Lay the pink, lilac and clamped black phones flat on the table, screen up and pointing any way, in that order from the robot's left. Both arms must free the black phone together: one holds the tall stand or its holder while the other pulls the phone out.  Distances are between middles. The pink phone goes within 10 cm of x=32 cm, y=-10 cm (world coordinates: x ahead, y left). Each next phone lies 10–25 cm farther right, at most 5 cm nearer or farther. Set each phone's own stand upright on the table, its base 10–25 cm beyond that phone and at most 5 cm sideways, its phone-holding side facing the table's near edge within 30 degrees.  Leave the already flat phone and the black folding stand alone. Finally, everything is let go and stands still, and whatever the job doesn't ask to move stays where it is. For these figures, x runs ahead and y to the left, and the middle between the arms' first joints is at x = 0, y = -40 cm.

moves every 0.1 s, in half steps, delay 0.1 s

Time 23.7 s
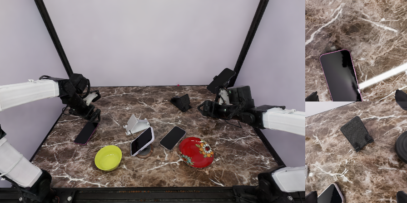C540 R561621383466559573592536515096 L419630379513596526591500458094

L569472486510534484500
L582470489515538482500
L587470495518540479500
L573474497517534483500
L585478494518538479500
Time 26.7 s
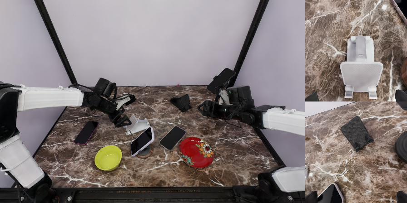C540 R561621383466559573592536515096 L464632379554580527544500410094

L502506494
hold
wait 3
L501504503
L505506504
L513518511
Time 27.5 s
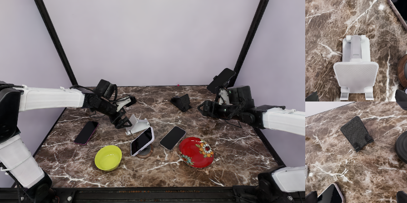C540 R561621383466559573592536515096 L464632379555579526543499410094

L520526516
L529536521
L533536527
L534526529505496498500
L531516532506496496500
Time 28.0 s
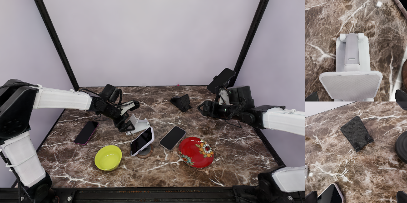C540 R561621383466559573592536515096 L468642379554581521541497409094

L525500532508494496500
L518490532508494496500
L515482529508492496478
L511478527508492496478
L510476527508492496485
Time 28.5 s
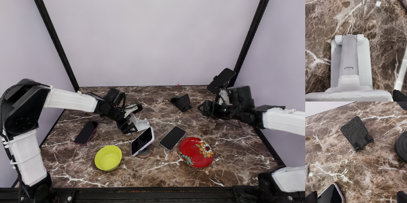C540 R561621383466559573592536515096 L470645380555581522541497409074

L508478524507494498500
L509480522507494498500
L507482522505494498500
L502490513
L497496508
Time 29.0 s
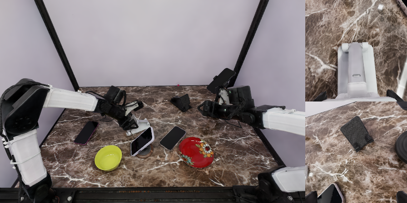C540 R561621383466559573592536515096 L472643382556579525542499409073

L497502503499498502460
L497502501499500502460
L497502501499500502460
L498502499499500502460
L496502499499500502460
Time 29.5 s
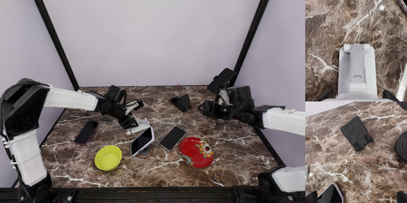C540 R561621383466559573592536515096 L472642383555579526543499410065

L496494499
L498488499
L498470499
L499452497
L501436498
L503422499
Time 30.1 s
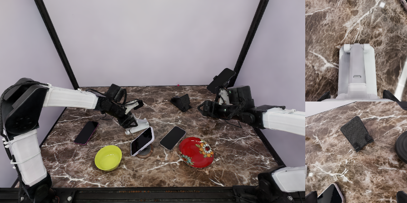C540 R561621383466559573592536515096 L471641383552582524544498410065

L504420499506502494490
L504422499507502492490
L504434499507502492490
L504446499507502492490
L506454500507502492490
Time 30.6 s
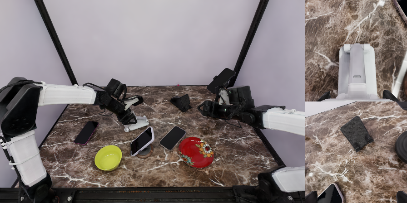C540 R561621383466559573592536515096 L471636383552582523544497410065

L506456500507502492490
L508454503510502491490
L509454503510502491490
L509456505510502491490
L507466505507502492490
